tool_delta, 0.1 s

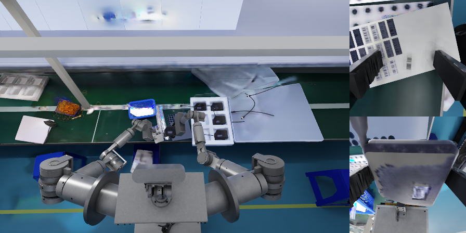R 7 1420 660, -37 93 2, 9 6 -99, 85. L -159 1540 666, 42 91 4, 11 0 -99, 60. Camera 1563, 1 87 49, 100 -1 0

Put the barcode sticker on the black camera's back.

R500500500500500500459 L500501502500500500499
